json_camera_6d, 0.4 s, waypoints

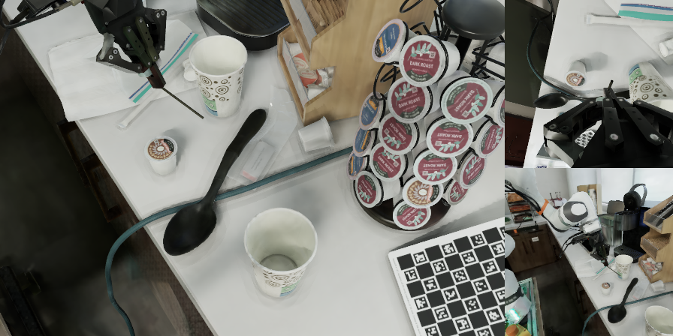R -140 -129 813, 35 73 59, 54 -67 51, 2. Camera 719, -1 -56 -83
{"arm": {"position": [-0.140, -0.129, 0.813], "rotation": [-0.767, -0.132, 0.627, 0.536, -0.670, 0.514], "gripper": 0.002}}

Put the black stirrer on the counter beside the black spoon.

{"arm": {"position": [-0.140, -0.095, 0.878], "rotation": [-0.692, -0.118, 0.712, 0.586, -0.669, 0.458], "gripper": 0.000}}
